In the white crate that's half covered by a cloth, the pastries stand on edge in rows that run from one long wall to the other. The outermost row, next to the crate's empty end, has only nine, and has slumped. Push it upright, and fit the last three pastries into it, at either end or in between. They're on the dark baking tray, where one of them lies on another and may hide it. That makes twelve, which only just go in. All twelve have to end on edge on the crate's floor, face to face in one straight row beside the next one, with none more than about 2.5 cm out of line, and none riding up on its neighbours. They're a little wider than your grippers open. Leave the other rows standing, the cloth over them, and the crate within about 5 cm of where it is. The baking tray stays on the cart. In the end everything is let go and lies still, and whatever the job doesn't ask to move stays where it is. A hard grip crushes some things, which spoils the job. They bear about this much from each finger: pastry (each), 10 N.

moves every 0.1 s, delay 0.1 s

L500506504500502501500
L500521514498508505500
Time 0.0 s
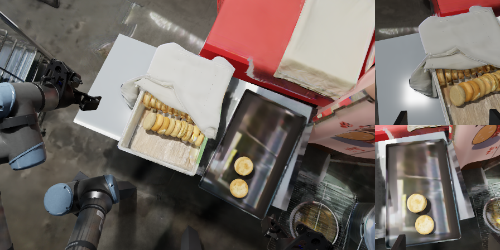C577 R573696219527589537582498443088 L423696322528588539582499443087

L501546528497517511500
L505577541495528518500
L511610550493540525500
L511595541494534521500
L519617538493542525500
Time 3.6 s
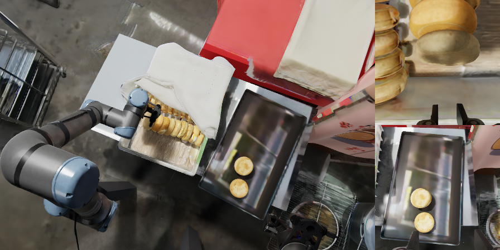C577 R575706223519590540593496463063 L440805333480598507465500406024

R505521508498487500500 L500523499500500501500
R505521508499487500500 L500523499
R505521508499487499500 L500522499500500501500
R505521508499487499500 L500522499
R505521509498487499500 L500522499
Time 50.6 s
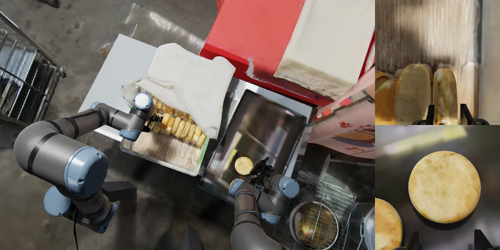C577 R585827258482597519573500569063 L454814327495600502406495534032

L500477500500500500526
L500477500500500500526
L500477500500500500526
L500477500500500500518
L500477500
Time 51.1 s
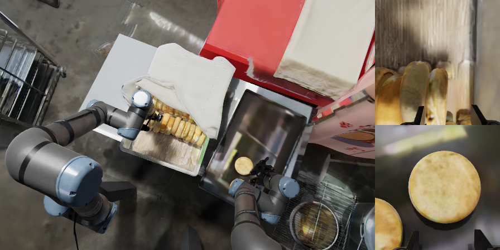C577 R585827258482597519573500569063 L454807327495600502406495534056

L499477500
L499477500
L499477500
L499477500
L499483500
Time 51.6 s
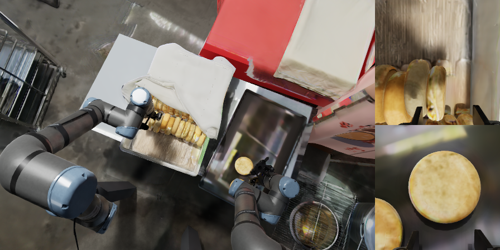C577 R585827258482597519573500569063 L454801327495600502406495534058

L500488500
L500493500
L500496500
L499498500
hold
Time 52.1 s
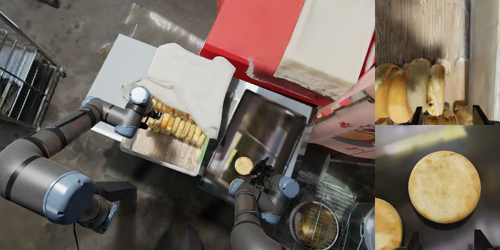C577 R585827258482597519573500569063 L454797327495600502406495534058

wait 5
L501500499
L504500499499498499500
L508500500499496499500
L514499500498493498500
L520499501498490497500
L526499501497487497500
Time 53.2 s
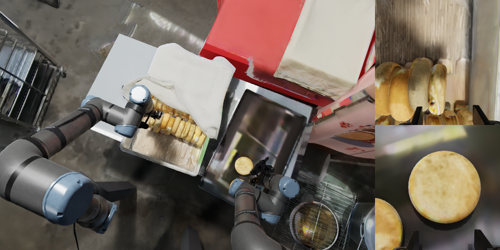C577 R585827258482597519573500569063 L455797327496600501405496531058

L532498501497484496500
L538498501496481496500
L543497500495478496500
L548497498494476495500
L552496497493474495500
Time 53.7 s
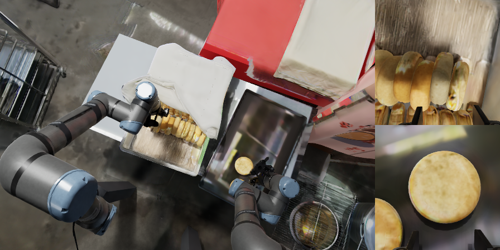C577 R585827258482597519573500569063 L464796328500600497401500514058

L556495495492472496500
L560495493491470496500
L564494491490468497500
L567493489488466498500
L569493486487465498500
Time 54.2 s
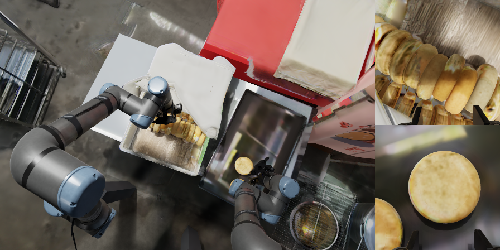C577 R585827258482597519573500569063 L481795326506599489401504484058

L571492484486464499500
L572491481485463500500
L573490478484462502500
L573490475483462503500
L573489472482462505500
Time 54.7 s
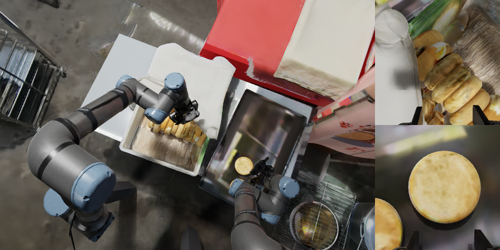C577 R585827258482597519573500569063 L502792321513597479414500449058

L573489470482462506500
L572488468481462507500
L571488465481463509500
L569488463481464510500
L567487462481465511500
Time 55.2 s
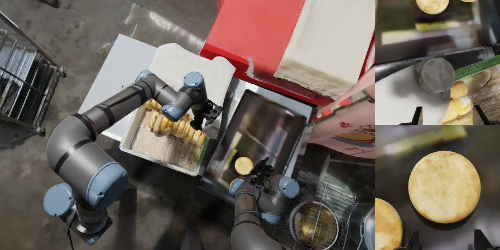C577 R585827258482597519573500569063 L523789312518593467441483421058

L564487461481466512500
L562487460481467513500
L559488459481469513500
L555488459481470514500
L552488460482472514500
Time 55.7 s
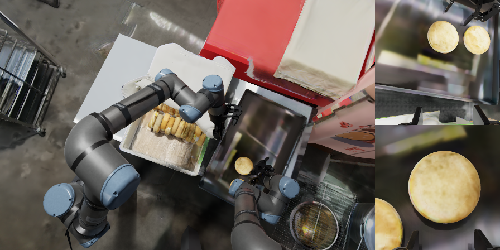C577 R585827258482597519573500569063 L542785301520587456475461411058

L548489461483474514500
L544489463484476514500
L540490465485478513500
L536491467487481513500
L532492470488483512500
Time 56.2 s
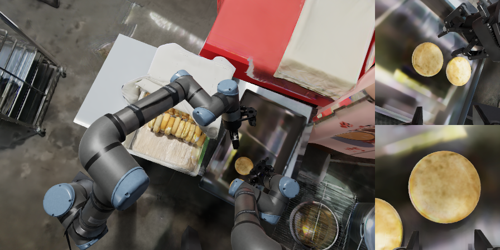C577 R585827258482597519573500569063 L556781290521582447505445417058

L527493473490485511500
L522494477491488509500
L518496482493490507500
L513497487495493505500
L509499491497496503500
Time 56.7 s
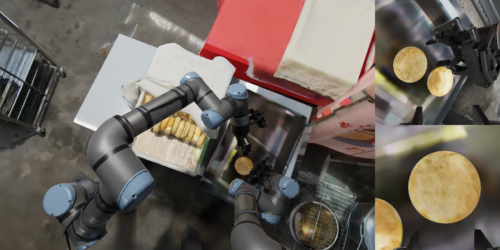C577 R585827258482597519573500569063 L563779282521578442523438425058

L505499495498498502500
L503500497
L502500498
L502501498
L502501498
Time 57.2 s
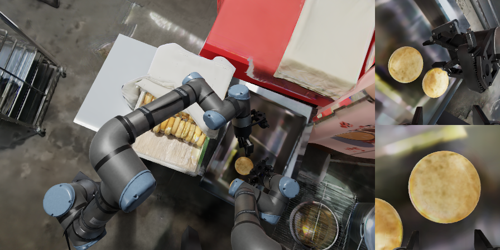C577 R585827258482597519573500569063 L564778281521578440526437427058

L501501499
hold
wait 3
L502513500
L506546497
L509587492
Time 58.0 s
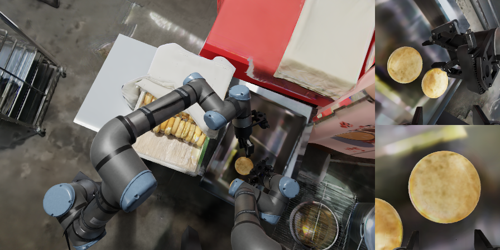C577 R585827258482597519573500569063 L565780280521578440526437427058

L508624485
L506607486
L502611482
L499591483
L498566487
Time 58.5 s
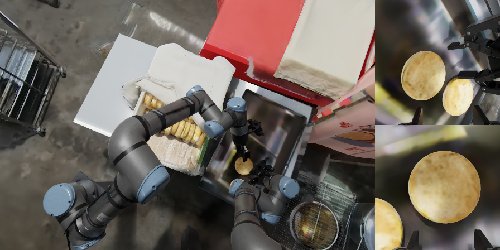C577 R585827258482597519573500569063 L567809277521578440526437427058

L497543491
L498524495
L498512497
L499506498
L499503499
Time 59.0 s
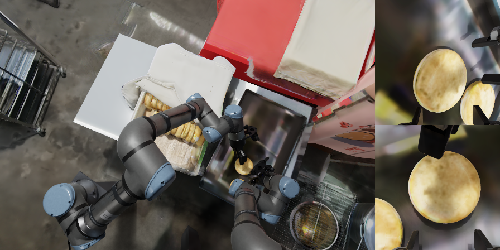C577 R585827258482597519573500569063 L567822275521578440526437427058

hold
hold
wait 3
R499505502 L501503499
R497509503 L501508498
R496514504 L502512497
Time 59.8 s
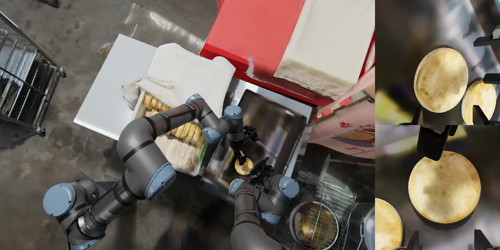C577 R585827258482597519573500569063 L567823274521578440526437427058

R495516506 L502515496
R495516506 L502516496
R495515506 L502517496
R494512506 L502516497
R494509506 L502515498
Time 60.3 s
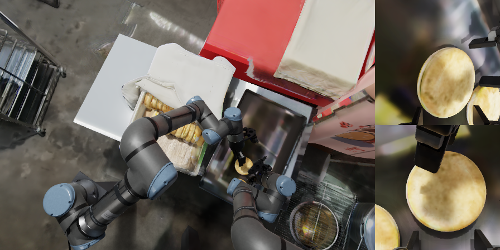C577 R584831260482597519573500569063 L567827273521577440526437427058

R493506506 L502512499
R493505506 L502509500
R495503505 L501507500
R497502503 L501505501
R496503504500491500500 L501503501
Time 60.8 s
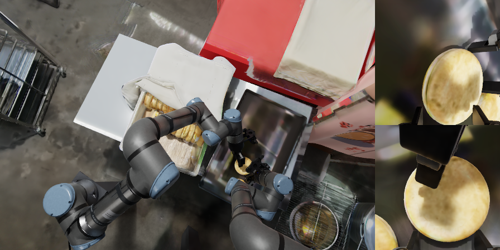C577 R582833261482597519573500569063 L567831273521577440526437427058

R496503506500483500500 L501502501
R495504508500475500500
R494504509500471500500
R493504510500468500500
R493504512500467500500
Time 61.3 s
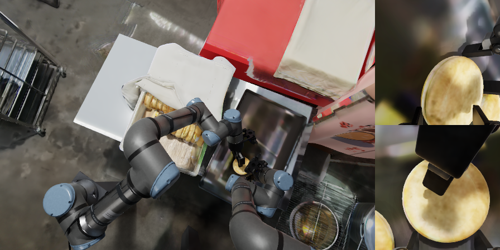C577 R581834263479597516559500580063 L567831273521577440526437427058

R492503513500467500500
R491503514500467500500
R493501510502475508500 L499495499
R495500507505483515500 L497490499
R496499504506491523500 L495485497
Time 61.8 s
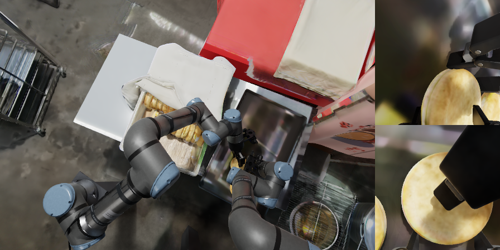C577 R579835266474596508531500595063 L567831273521578440526437427058

R498498502508496528500 L493480495
R499498501506498523500 L493479491500500500493
R500498501505500516500 L493479488500500500493
R501498500503500509500 L494484489500500500493
R501499500501500504500 L495485486500500500487
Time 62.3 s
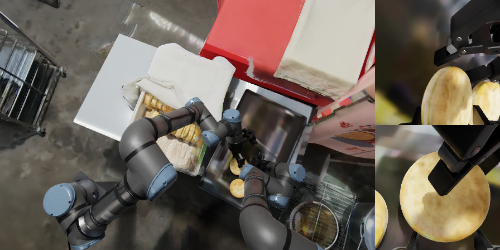C577 R578835267452587512525500597063 L566827271521578440526437427056

L495486484500500500490
L495488486500500500494
L496491489500500500485
L498493493500500500488
L499495496500500500491
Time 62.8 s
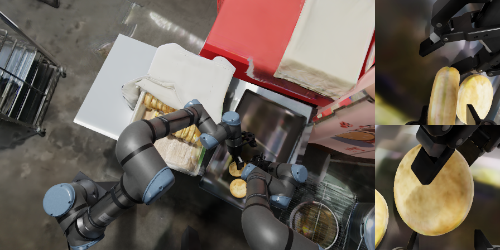C577 R578834267450586512525500597063 L564823268521578441526437427044

L499496497500500500491
L499497498500500500485
L499497499500500500490
R503499496501506501500 L499497499500500500490
R506497492501511502500 L500497499500500500490
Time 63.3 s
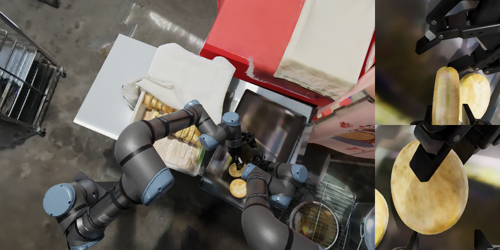C577 R578834267450586512525500597063 L564822267521578441526437427033

R508496489502516503500 L500493500500500500495
R510494486502520503500 L500489500
R511493486502522503500 L499488502508500503500
R512493485502522503500 L499489503514500506500
R509494489502517502500 L499492503515500506500
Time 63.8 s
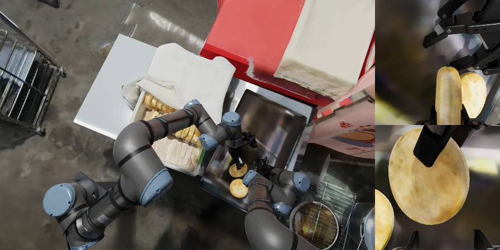C577 R580834264451584522540500592063 L564820267520579442526438426026

R509494489502516502500 L499493504518500506500
R508494490502515502500 L499494505519500507500
R508494491502515502500 L499494505518500506500
R508494491501514502500 L499494505518500506500
R508494491501514502500 L499494505517499506500
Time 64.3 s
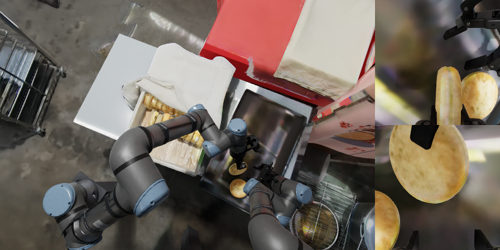C577 R583833260454583531556500583063 L564817268515589457530455416026

R507495491501513502500 L499495504517499506500
R507495492501512502500 L499495504516500506500
R507493492502513502500 L499494505519500507500
R508490491502514502500 L498493506522500508500
R506485493502511501500 L499491507526500509500
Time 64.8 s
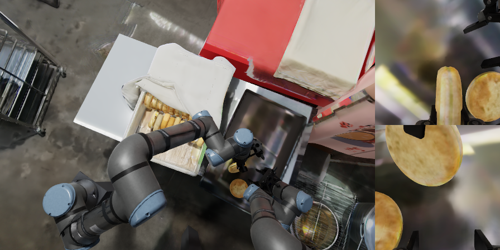C577 R585832257457582538566500575063 L563816269509596474532472410026

R505482495501508501500 L499489508528500509500
R503484497501505501500 L500491506522500507500
R502488498 L501493505515500505500
R501492499 L502495503509500503500
R500495500 L501497502505500501500
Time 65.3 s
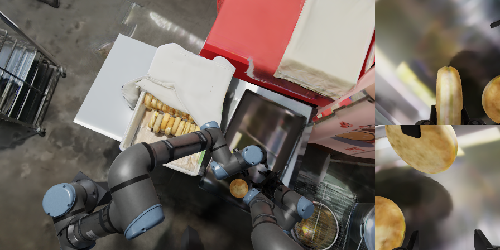C577 R586828256459581542572500569063 L562814270501600497534497406026

R500497500 L501499502
R500498500
hold
hold
hold
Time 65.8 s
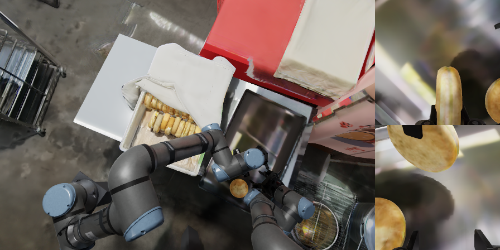C577 R587827256459581543573500569063 L563813271500600500534500406026

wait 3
L499499500
L496496502499503500500
L492490505499508500500
L486483508500513500500
L479476511500518501500
L474471514500523501500
L468466517500527501500
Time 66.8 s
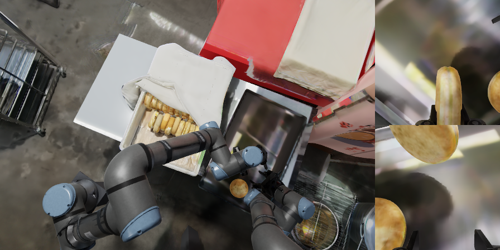C577 R587827256459581543573500569063 L560810273500600500525500403026

L463462519500531500500
L458459519500534500500
L454457519500537500500
L451456518500538500500
L449457516500539500500
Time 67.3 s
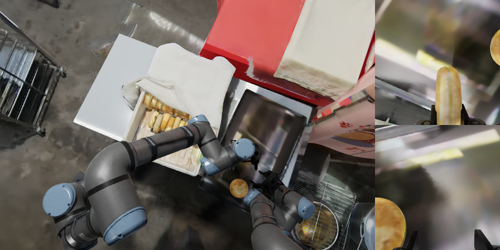C577 R587827256459581543573500569063 L550798278500600500492500400026

L448458514500540501500
L447461512500539501500
L448464510500538501500
L450467509500536500500
L453471507500533500500
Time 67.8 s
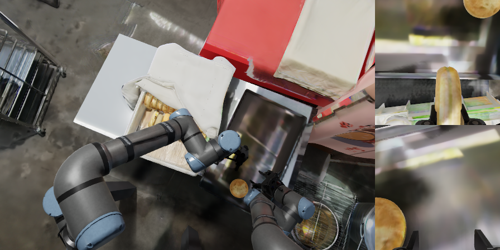C577 R587827256459581543573500569063 L535786283500600500453500412026

L457475505500530500500
L463479503500526500500
L470484502500521500500
L477488501500515501500
L485493500500510501500
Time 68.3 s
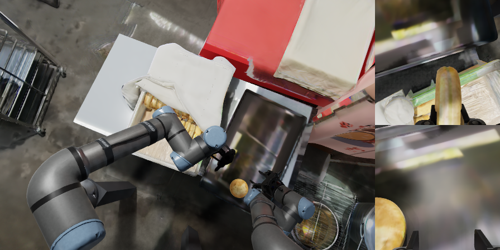C577 R587827256459581543573500569063 L523778285500600500429500429026

L490496500500505501500
L494498500
L496499500
L497500500
L498500499
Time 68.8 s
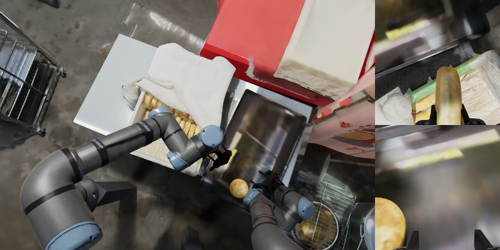C577 R587827256459581543573500569063 L521777285500600500425500434026

L498500499
hold
L498500501500501500500
L496501505500502500500
L492501511500505500500
L486502518500507500500
L480502526500510499500
L473502533500513499500
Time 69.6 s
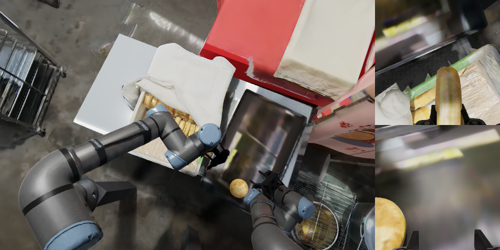C577 R587827256459581543573500569063 L518777287499600500423499436026

L467503539500516499500
L461503544500518500500
L455504547500520500500
L449505549500522500500
L444505551500524500500
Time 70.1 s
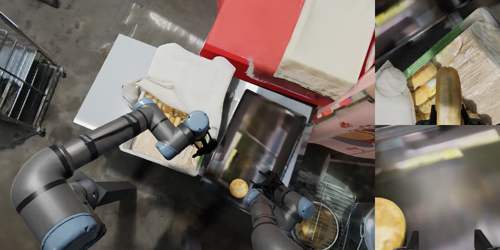C577 R587827256459581543573500569063 L508778298499600500413499450026

L439506551500525499500
L436506550500527499500
L433506548500527499500
L431506545500528499500
L430506542500528500500
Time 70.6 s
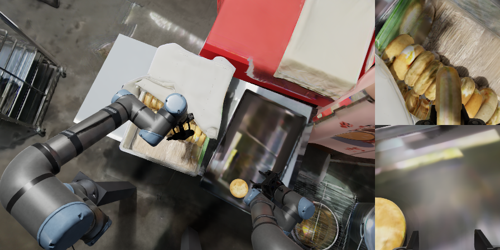C577 R587827256459581543573500569063 L489780313500600500403500475026

L430507538500527500500
L431507534500527500500
L432507530500526500500
L435507526500525500500
L438506522500523500500
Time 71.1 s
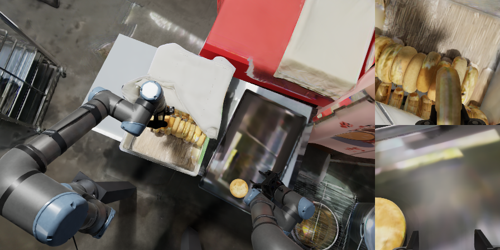C577 R587827256459581543573500569063 L468782325499600499400500503026

L443506519501522499500
L449505515501520499500
L455505512501517499500
L463504510500515500500
L470503507500512500500
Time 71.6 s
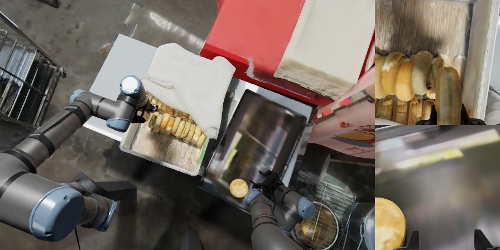C577 R587827256459581543573500569063 L452784330500600500403500525026

L479502505500508500500
L487501504500505500500
L493501503
L496500502
L498500502
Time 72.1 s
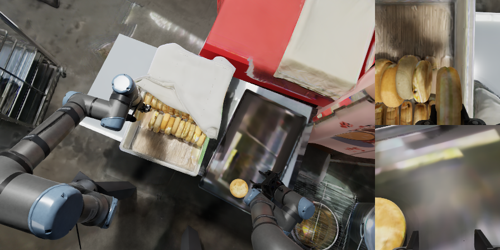C577 R587827256459581543573500569063 L445784331500600499406500533026

hold
hold
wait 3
R499499496499500498500 L502505500
R498498492497500497500 L504510499
R496498488496500496500 L505515499
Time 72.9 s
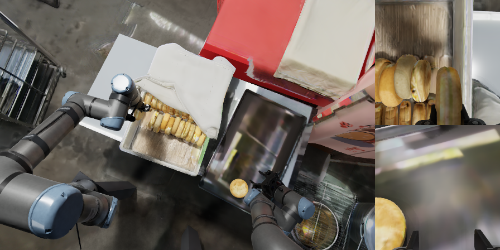C577 R586827256459581543573500569063 L445785332500600500406500533026

R496497486496500496500 L506519498
R496497485496500496500 L506521497
R496497484496500496500 L506522497
R496497484495500495500 L504522497
R495496483495500495500 L503522498
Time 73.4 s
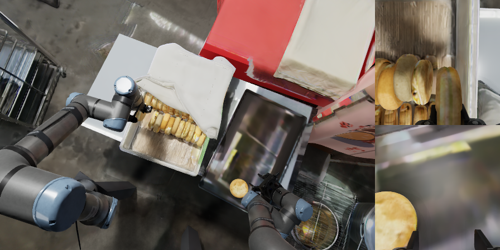C577 R585826251463584539573500569063 L446790332500600500406500533026

R495497483495500495500 L502522498
R495497483495500495500 L501522499
R495497483495500495500 L501522499
R495498483496500495500 L501522499
R495498484496500495500 L501523498
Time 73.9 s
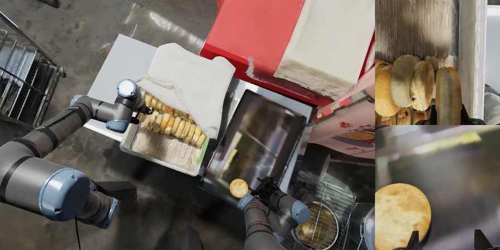C577 R584826246467588534573501569063 L447796332500600500406500533026

R495499484496500495500 L501523498
R494499484495500495500 L500523498
R494500484495500495500 L500522498
R494500483495500495500 L500522499
R494501484495501495500 L500522499
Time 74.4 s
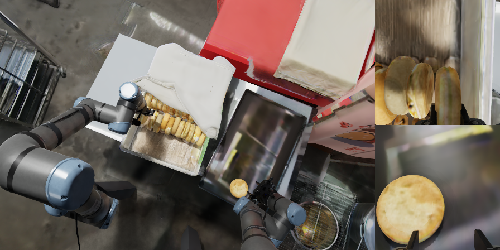C577 R582825241471591530573500569063 L447803331500600500406500533026

R496501487496501496500 L500517499
R496501488497500496500 L500517499
R496501489497500497500 L500516499
R496501490497500497500 L500514499
R496501490497500497500 L500514499
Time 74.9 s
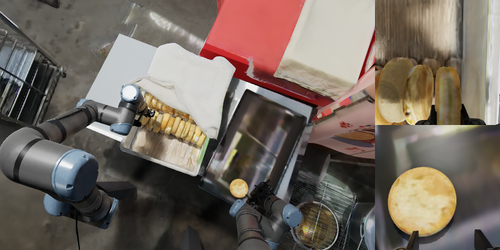C577 R580826237475593526573500568063 L447808331500600500406500533026

R496501491497500497500 L500514498
R496501491497500497500 L500513498
R497501493498500498500 L500511498
R497501493498500498500 L500511499
R497501493 L500510499
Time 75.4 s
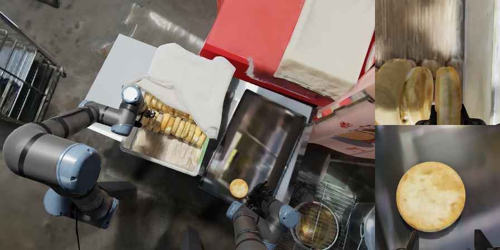C577 R579826235478595523573501568063 L447812331500600500406500533026

R497501494498500498500 L500510499
R498501494 L500509499
R498501495498500498500 L500508499
R498501495 L500507499
R498501496 L501506499
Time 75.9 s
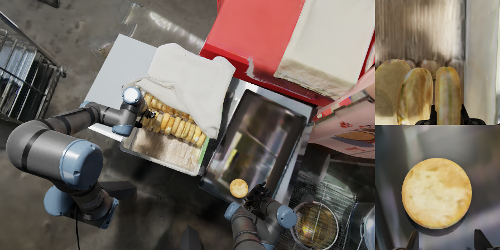C577 R578827233479595521573501568063 L447814331500600500406500533026

R498500496499500498500 L501505498
R499500496 L501505498
R499500496 L502504498
R499500496499500498500 L502504498
R499500496 L502504498
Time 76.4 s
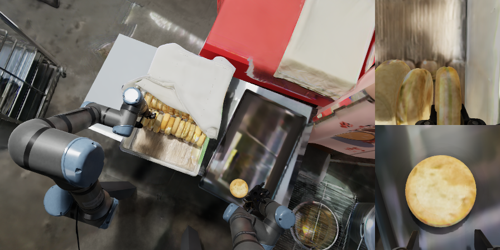C577 R578827231480596520573500568063 L447816331500600500406500533026

R499500496 L502504498
R499501496499500498500 L502503498
R499500497 L502503498
L503503498
L503503498
